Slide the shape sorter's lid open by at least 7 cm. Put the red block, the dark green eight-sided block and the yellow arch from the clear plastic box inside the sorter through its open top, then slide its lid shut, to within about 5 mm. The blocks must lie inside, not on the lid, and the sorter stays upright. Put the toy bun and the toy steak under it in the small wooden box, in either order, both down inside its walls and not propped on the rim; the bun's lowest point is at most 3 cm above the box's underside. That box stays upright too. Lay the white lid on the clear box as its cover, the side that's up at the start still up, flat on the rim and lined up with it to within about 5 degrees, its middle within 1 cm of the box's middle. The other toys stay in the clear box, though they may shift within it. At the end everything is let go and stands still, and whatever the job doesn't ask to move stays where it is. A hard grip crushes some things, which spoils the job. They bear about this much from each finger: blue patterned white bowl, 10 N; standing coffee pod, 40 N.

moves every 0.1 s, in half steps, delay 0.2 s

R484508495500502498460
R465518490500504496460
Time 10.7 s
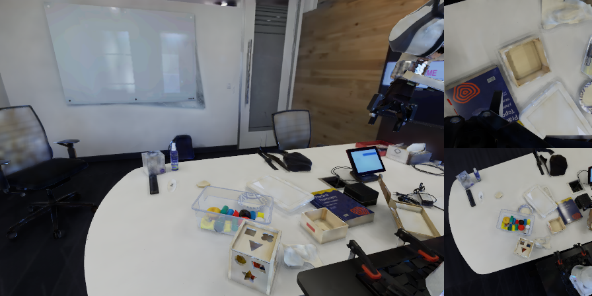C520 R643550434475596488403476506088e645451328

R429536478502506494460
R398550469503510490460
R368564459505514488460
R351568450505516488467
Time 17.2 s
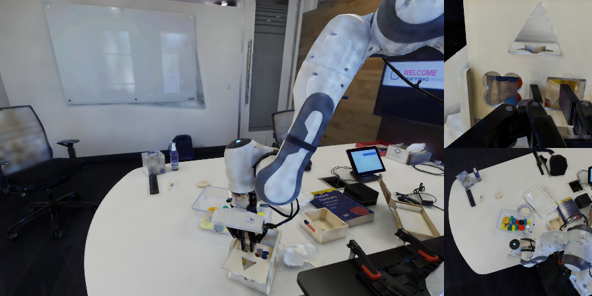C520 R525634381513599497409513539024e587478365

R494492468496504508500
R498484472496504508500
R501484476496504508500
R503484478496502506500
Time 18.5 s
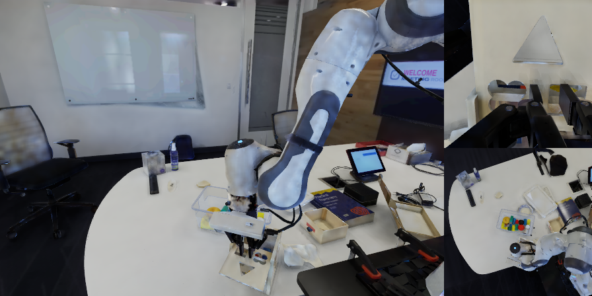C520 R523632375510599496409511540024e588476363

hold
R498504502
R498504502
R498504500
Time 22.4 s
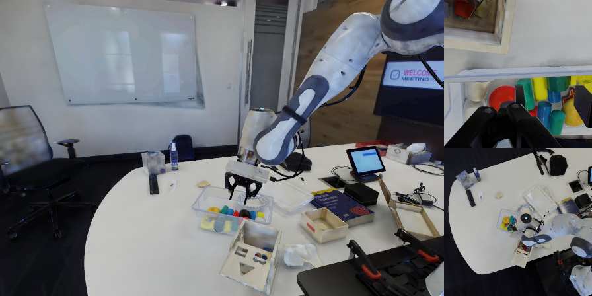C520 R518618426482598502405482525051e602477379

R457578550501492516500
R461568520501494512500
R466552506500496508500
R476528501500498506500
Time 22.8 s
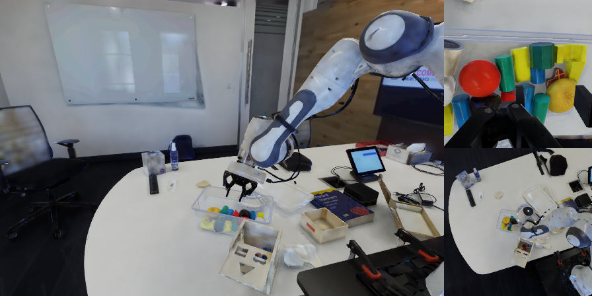C520 R515627440473596502406473521051e602488390

R484508503
R488498503
R492494500
R494496498
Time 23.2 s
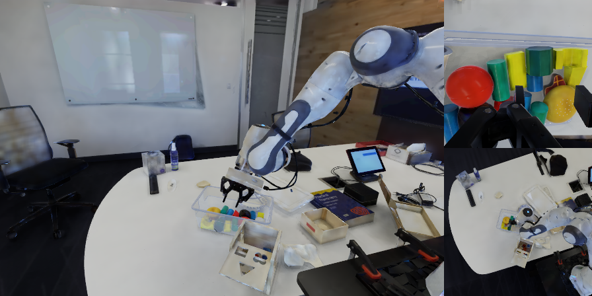C520 R512633441470595501406471520051e601494393

R496498498
hold
hold
hold
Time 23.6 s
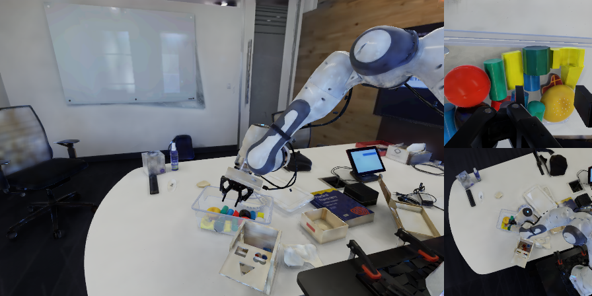C520 R511632441470595501407470520051e601494393

hold
R494518500
R486534501
R472566504
R460594508502498500500
R456606510
R459610512
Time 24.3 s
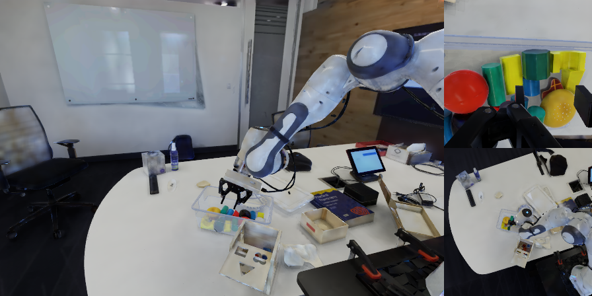C520 R509636440469595501407470520051e599498394

R465592514
R471574518
R477558517
R481550517
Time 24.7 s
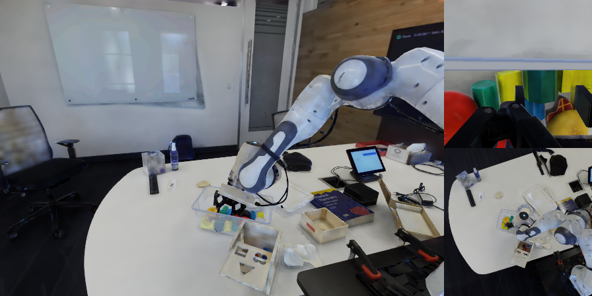C520 R505651439469595500407470519051e594510396

R489540511
R496536504
R500524504
R500516504
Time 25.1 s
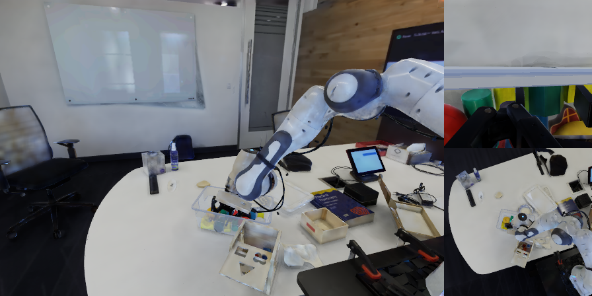C520 R502657440469595500407469519051e591517396

R500508506
R500504508
R500504506
R502504506
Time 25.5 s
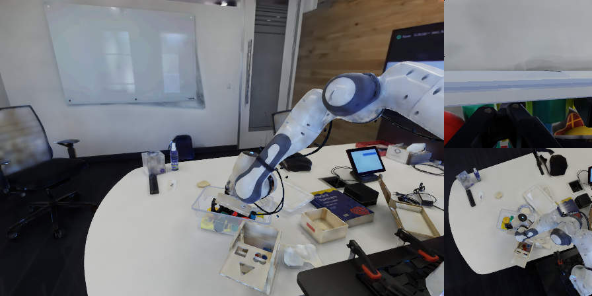C520 R502659440469595501407469519051e591519396

R502504504
hold
hold
hold
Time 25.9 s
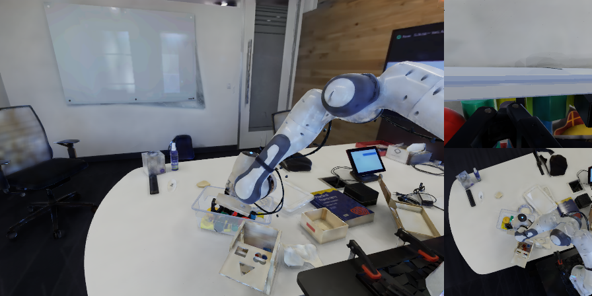C520 R502659441469595502406470518051e590519396

hold
hold
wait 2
R500500498498500500460
R500500498498500500460
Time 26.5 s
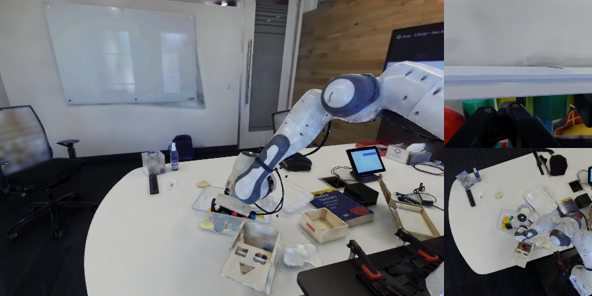C520 R502660441470595502406470518051e590519396

R500500498498500500460
R500500498498500500461
R500500498498500500461
R500500498498500500461
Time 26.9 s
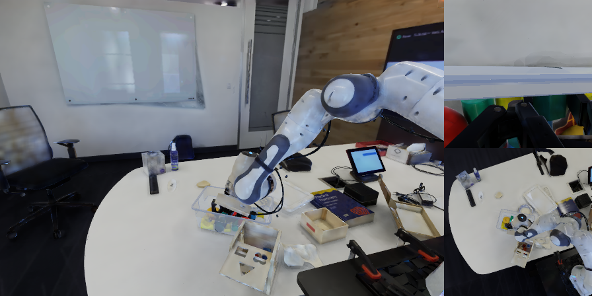C520 R502660441470595502406470518039e590519396

R506482494
R511466489
R511434489
R513404489500500498490
R517362487498502494490
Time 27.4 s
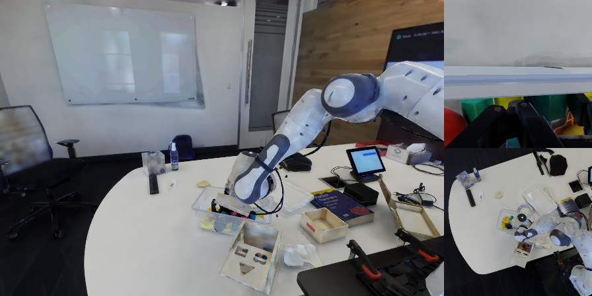C520 R502659441469595502407469518039e590517395

R521332483497504488490
R532310470495506482490
R542300458495508480490
R570328416495512476490
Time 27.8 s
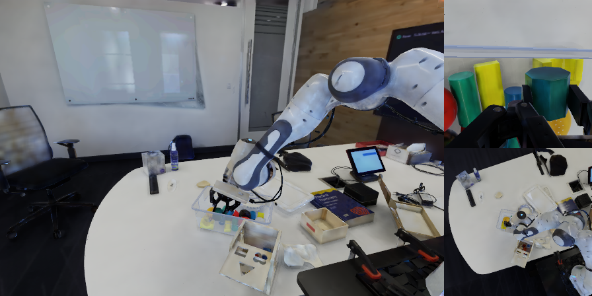C520 R500643443469595503407469520039e591507393

R593360377494514472490
R618414343494516470490
R633452329496516470490
R639472324498516472490
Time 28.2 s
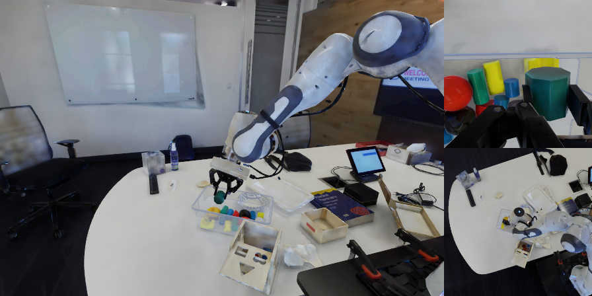C520 R503620434477597501406478525039e595487383

R639478328499516474490
R628476345501516478490
R617472362503514482490
R596484393503512486490
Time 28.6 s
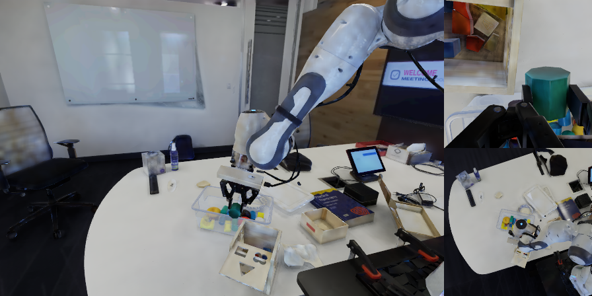C520 R518619409491600498406492533039e596473369

R580498420505510488490
R556508455506506494490
R537514480506504496490
R524506495
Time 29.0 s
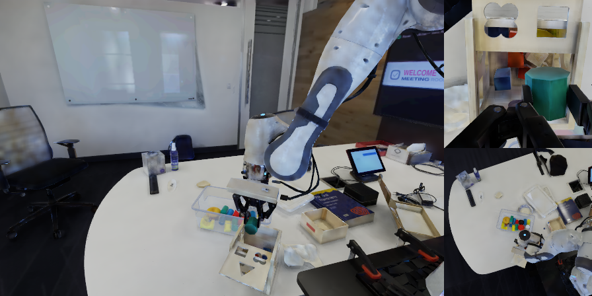C520 R529619392499600497408500539039e598467360

R516500501
R510498501
R508496500506498502490
R508496500506498502490
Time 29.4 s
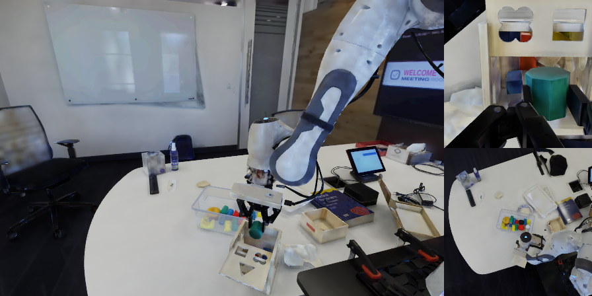C520 R532621390501600498409502541039e598467359

R508496498
R508496498
R508494498
R506492500
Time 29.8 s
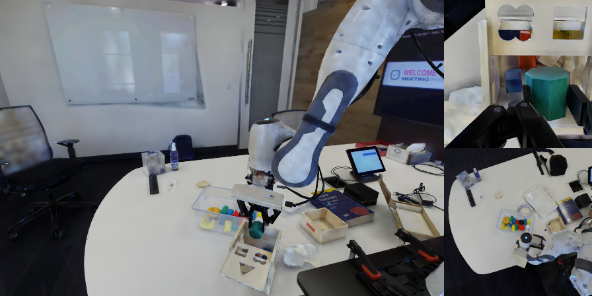C520 R532621390501600499408501540039e598467359

R504490502
R502492502
R502494500
hold
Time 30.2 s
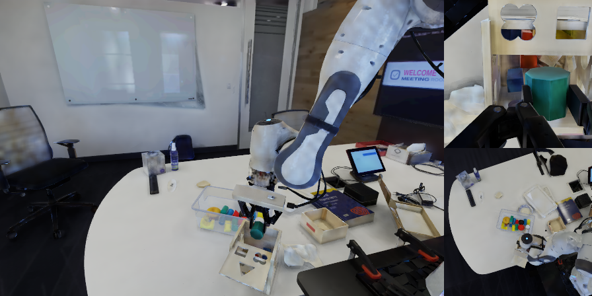C520 R533621390500600500408500540039e598466358

hold
hold
hold
hold
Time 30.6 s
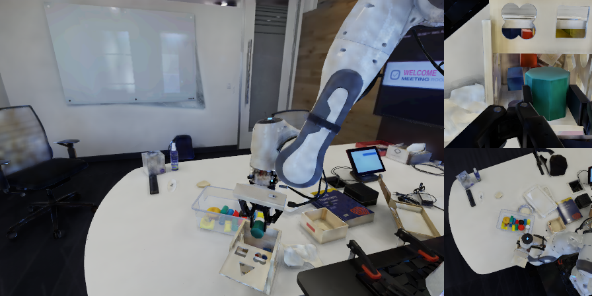C520 R533620390500600500408500540039e598466358

R496520502
R494538502
R492574502
R488606503
R488618505
R484620507
R482608509
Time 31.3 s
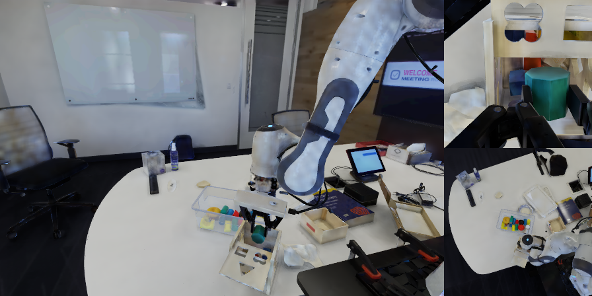C520 R534627390500600501408500540039e595469360

R481596511
R484576509
R488560507
R490542505
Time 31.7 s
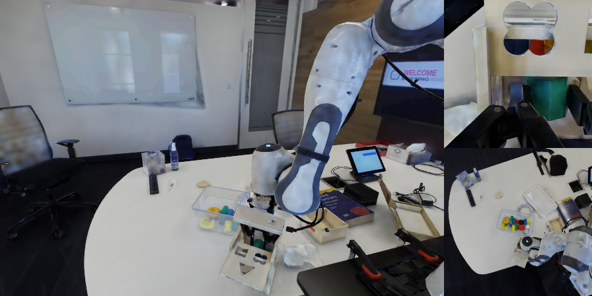C520 R534640389501600500408501540039e587478364

R488528505
R488522505
R490520505
R490520507
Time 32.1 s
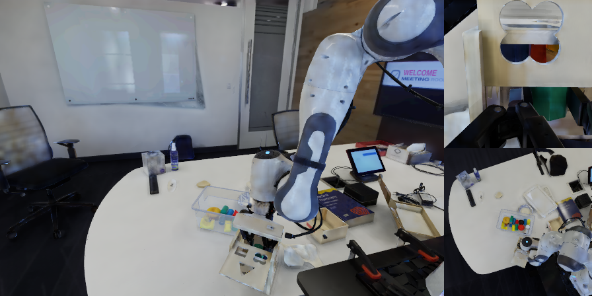C520 R534644389500600500408500540039e584481365

R492520506
R492518504
R494514502
R496508502
hold
